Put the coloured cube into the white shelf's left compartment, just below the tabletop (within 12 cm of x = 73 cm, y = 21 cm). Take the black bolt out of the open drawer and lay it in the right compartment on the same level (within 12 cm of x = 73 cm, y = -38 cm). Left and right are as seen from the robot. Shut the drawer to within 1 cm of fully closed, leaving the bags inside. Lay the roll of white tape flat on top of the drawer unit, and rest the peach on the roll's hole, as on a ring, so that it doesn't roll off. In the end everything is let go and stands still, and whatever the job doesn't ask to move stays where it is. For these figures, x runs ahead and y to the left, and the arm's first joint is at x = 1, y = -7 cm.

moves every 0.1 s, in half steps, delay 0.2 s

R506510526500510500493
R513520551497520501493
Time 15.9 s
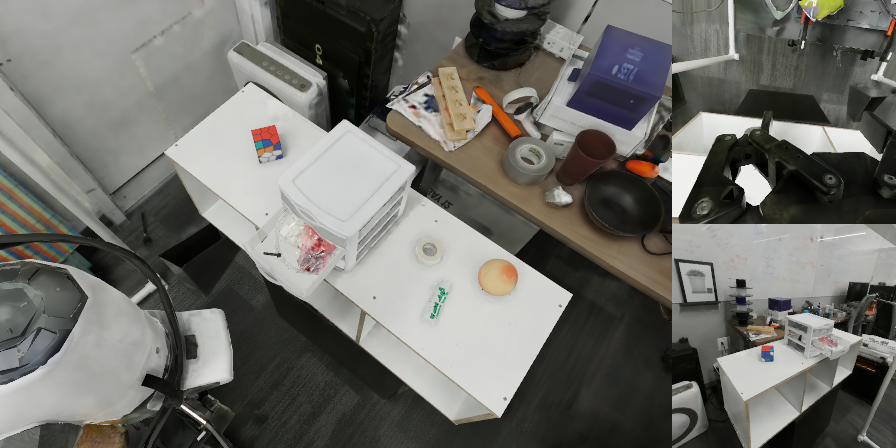C563 R453643263497600499414498551088e361559190

R522534592496538503485
R529546626494548503490
R537554651493558505480
R545560667492564507488
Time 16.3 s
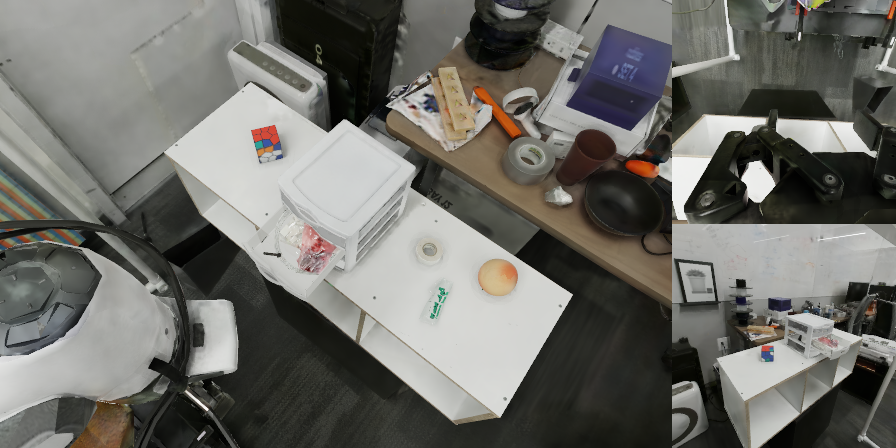C563 R455646271498600500422498563071e367555197

R550562674492566507478
R553564676492568507487
R552564678492568507477
R552564678492570507485
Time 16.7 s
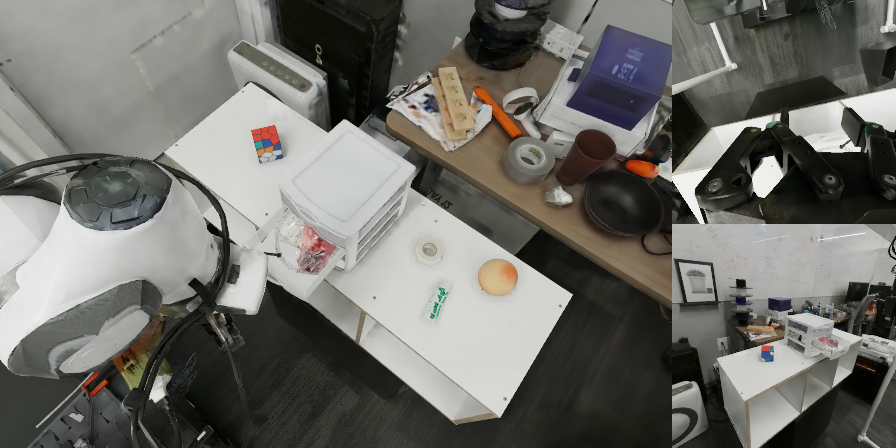C563 R459655293496600498445500584050e381548215

R552568675493570508477
R554574671493570508484
R549582646494566506489
R546588624494560506500
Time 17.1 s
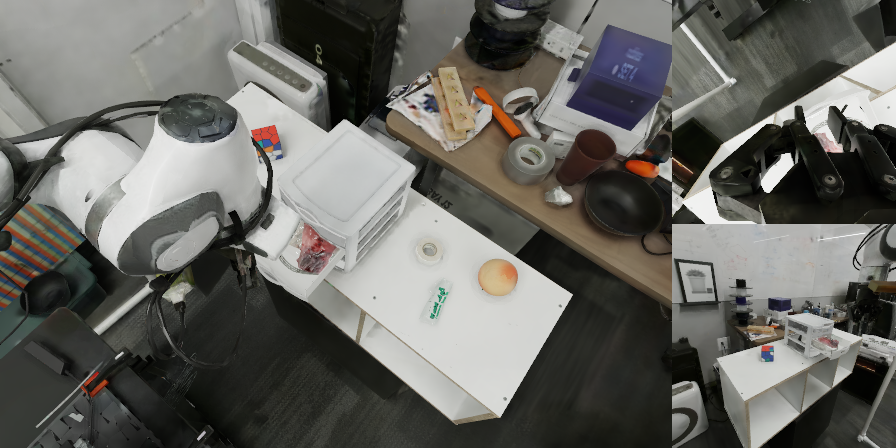C563 R464663314494600496472502596027e396547233

R537578589495548504500
R530564565498536503500
R521536541499524502500
R512512527501514503500
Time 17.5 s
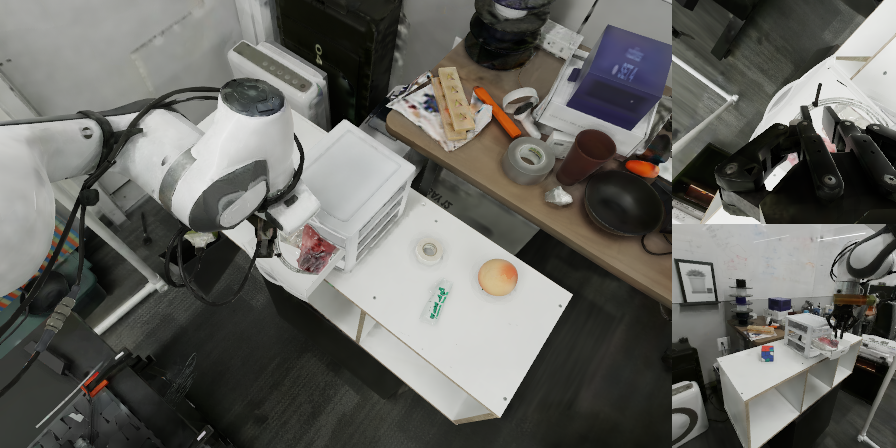C563 R470677330491599495501506600020e410553249

R505496519502508501500
R503490515502506501500
R502490513502506501500
R500492509
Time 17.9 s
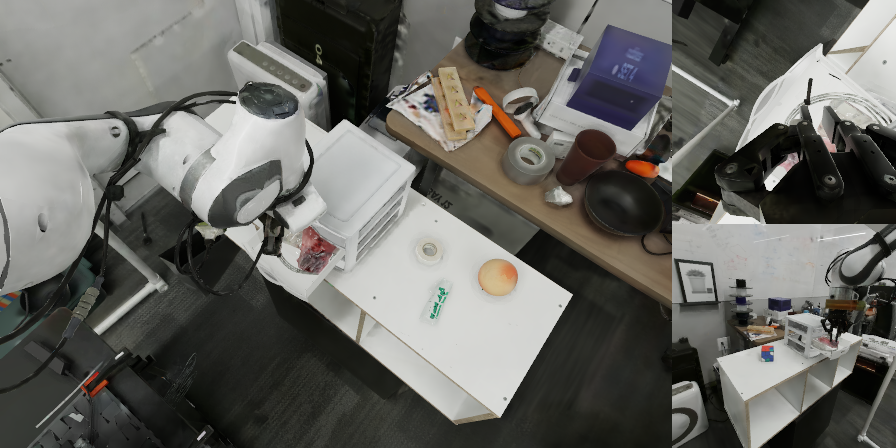C563 R472679332490599495505506600020e413555253

R499496506
hold
hold
hold
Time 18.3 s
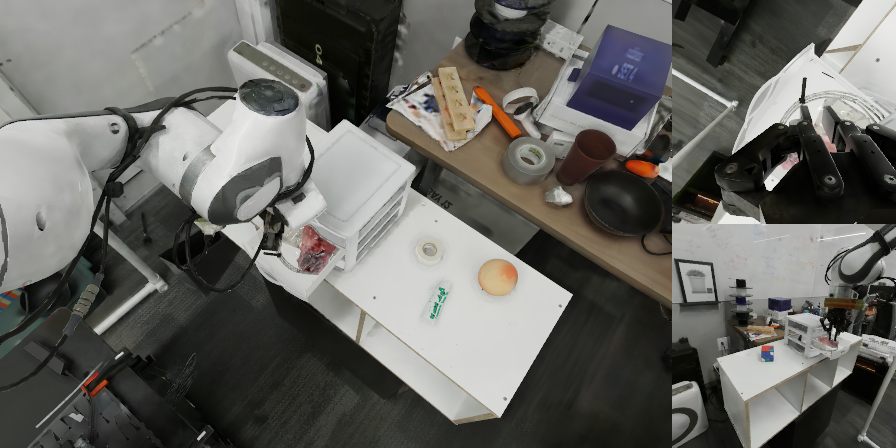C563 R472678333490599496507505600020e413555253

hold
hold
hold
hold
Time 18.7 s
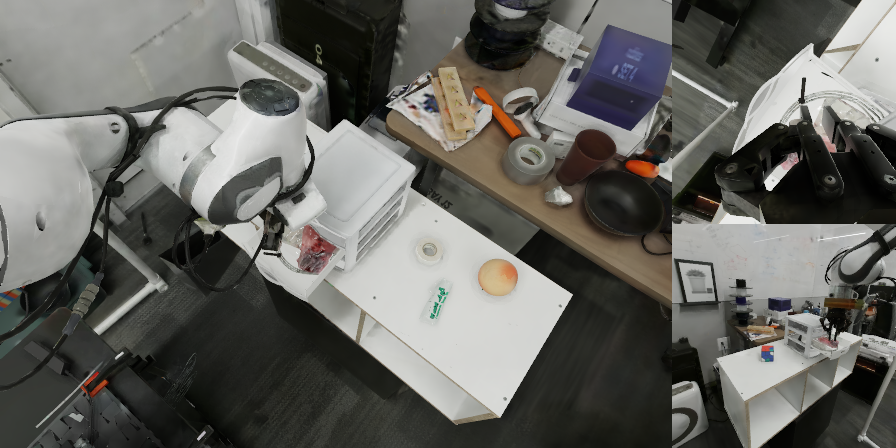C563 R472679333490599496508505600020e413555253

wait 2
R498504499
R497510498
R496514500
R494518499
R494520499
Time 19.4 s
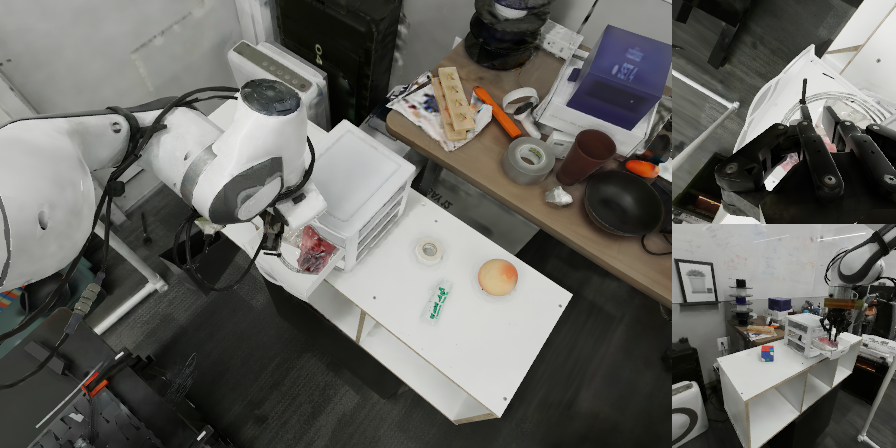C563 R471679333489599495507506600020e413556254

R494520499
R495520497
R495522497
R495522497
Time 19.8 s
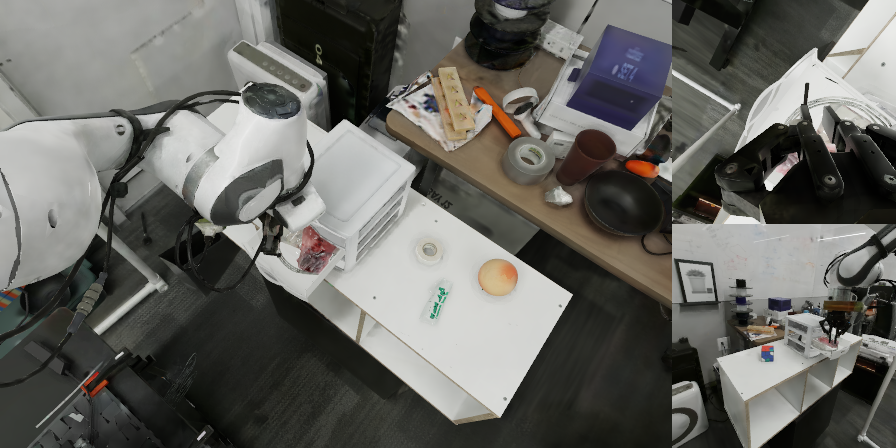C563 R470682333488599494507507600020e414556255

R494524499
R494524499
R494524499
R494524499502502497500
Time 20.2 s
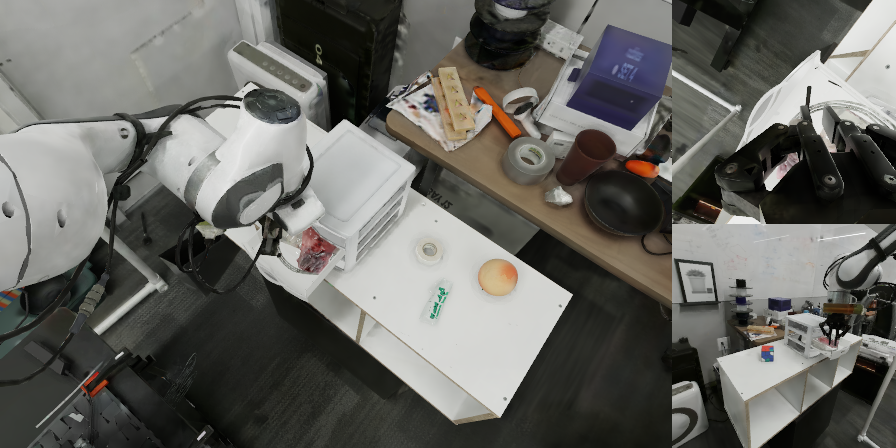C563 R470684332488599493507507599020e415557256

R495524497
R495522497
R497524498
R497524496505500496500
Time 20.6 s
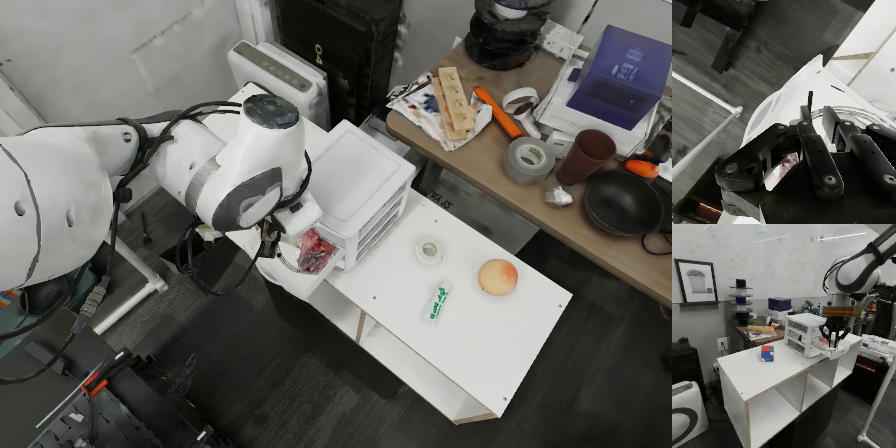C563 R469686332487599493507508599020e415557256

R497524496505500496500
R497524496505500496500
R499524497505500496500
R498522499505500496500
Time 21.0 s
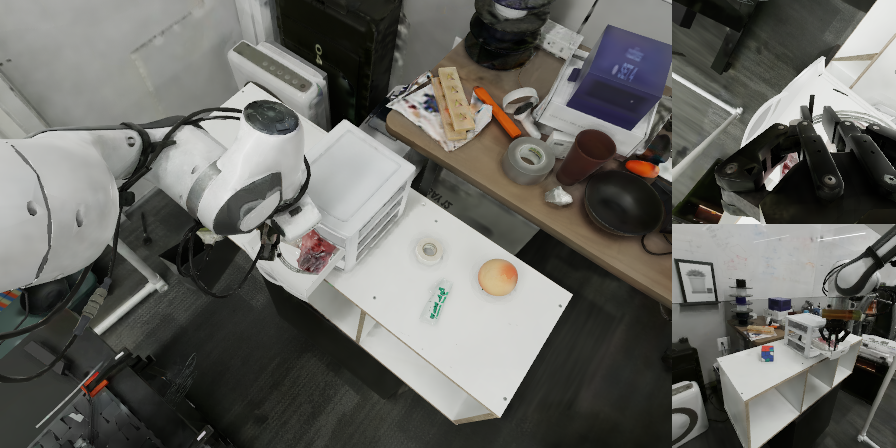C563 R468689332487599493507508599020e416558257

R498524499505500496500
R498524499505500496500
R498522499505500496500
R499522497505500496500
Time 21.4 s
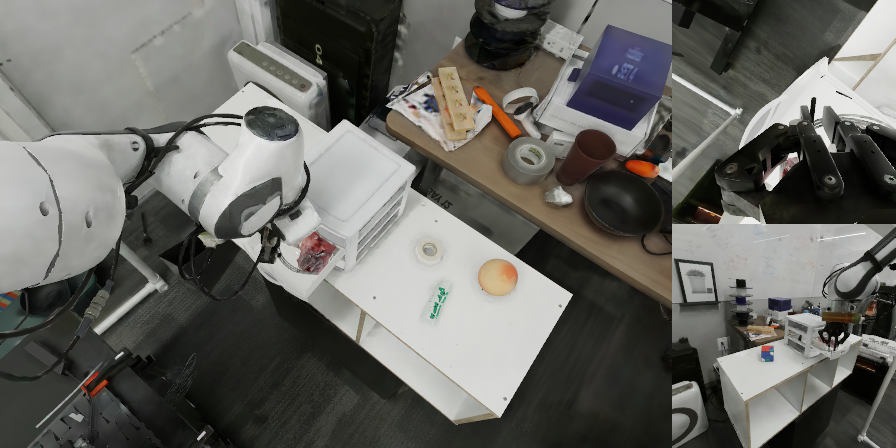C563 R468692332487599493507508599020e416559258

R499522497505500496500
R499524497
R497524496
R497524496
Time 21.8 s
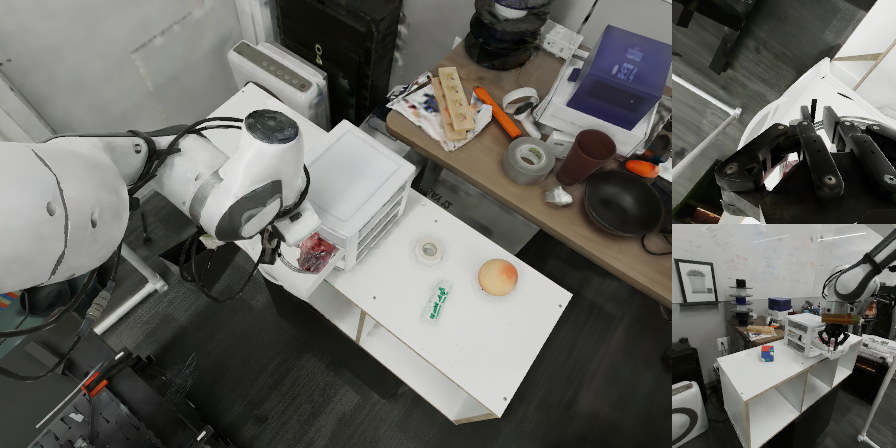C563 R468693332488599493508508599020e417559259

R496524495
R496524495
R496524495
R496524495
R496524495
R496524495
R496524495504500497480
R496526495504500497480
R497526494502500497483
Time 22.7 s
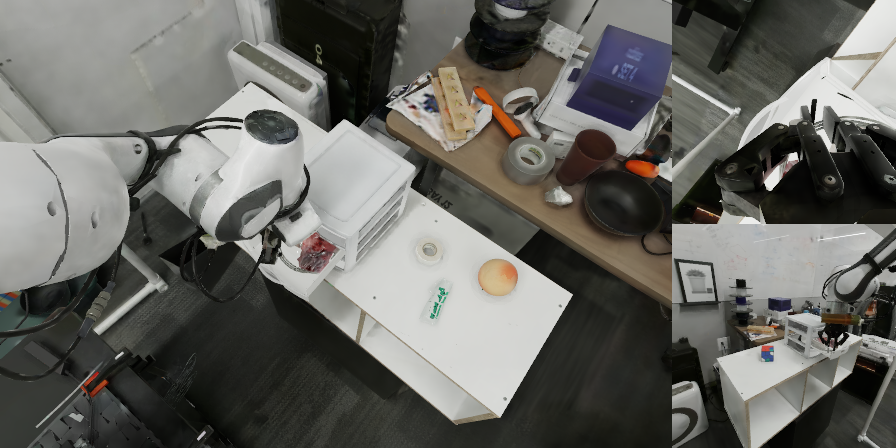C563 R468693333488599494508507599017e417559259

R499524490502500497492
R498524487
R498522487
R498522487
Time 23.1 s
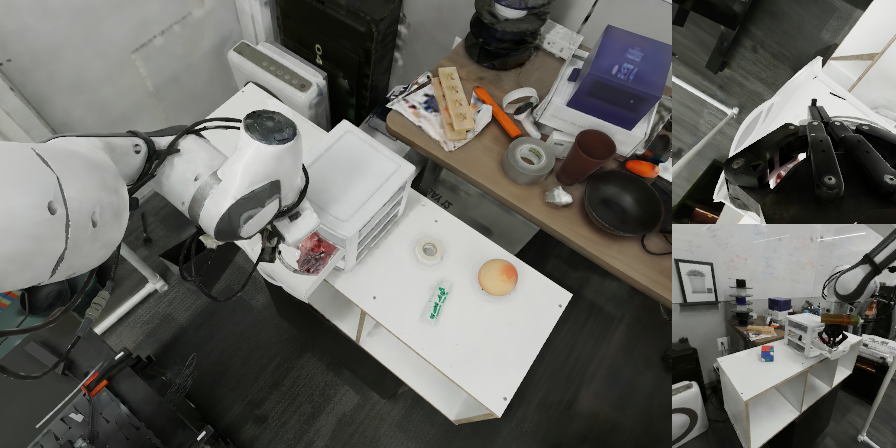C563 R468693333488599494508507599005e417559259

R498522487
R498522487
R498522487
R498522487
R498522487
R500492491
R506460494
R514408496
R523358496500496496496
R555356462504484489496
R587376422507472479496
R613428378508462473496
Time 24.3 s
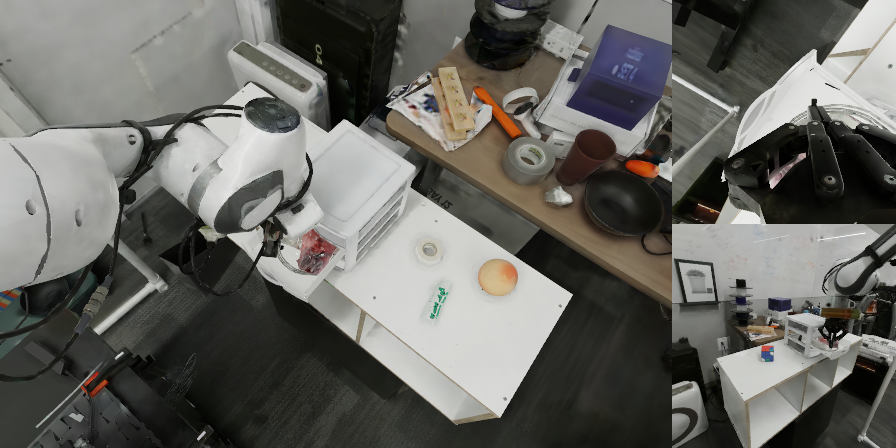C563 R470685334489599495508506599005e415557256

R621472348508456470496
R621508339509454466496
R616524340510452465496
R605544352510452465496
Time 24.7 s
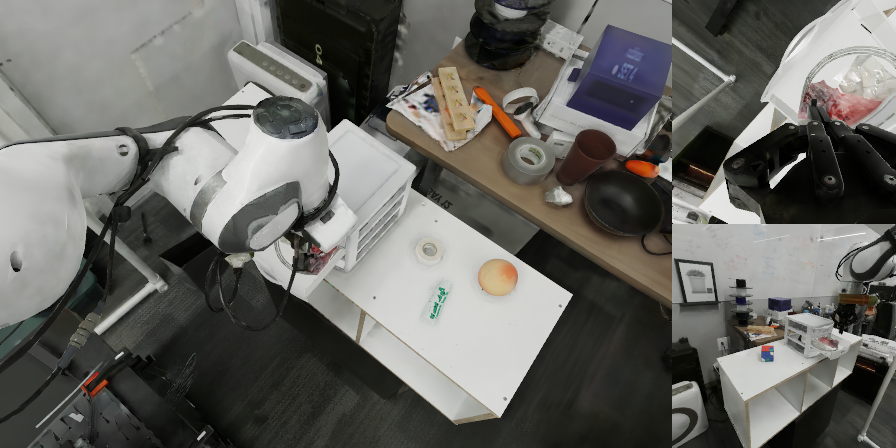C563 R491675317502600499492501600005e412553247

R597560362510454465496
R579590382509458468496
R567618400507464472496
R550650427506472476496
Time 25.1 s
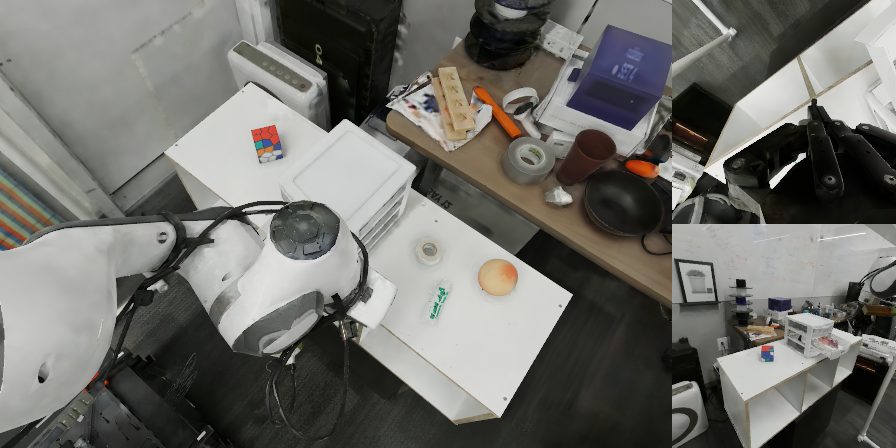C563 R508684295518598506473499596005e416553243

R540670449506478481496
R532682467504482484496
R528688479505486487496
R530688491507488488496
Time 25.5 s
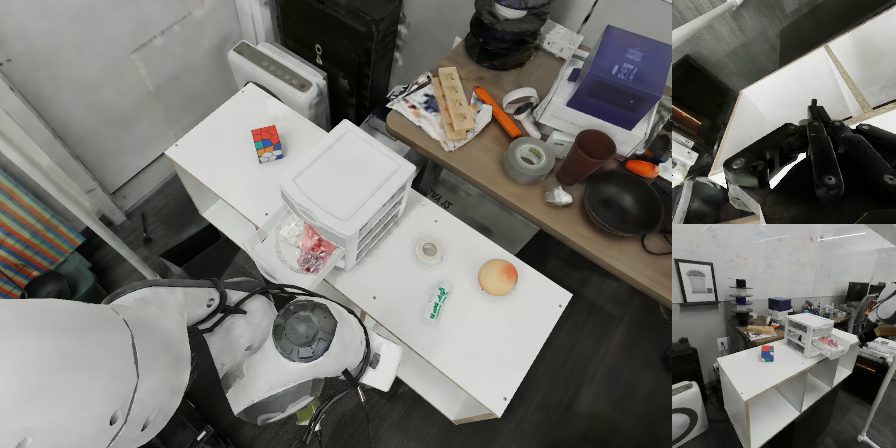C563 R513704284526596510464500593005e428560246

R536688502507488488496
R539688512506488490496
R540690522506488490496
R543680530508488490496
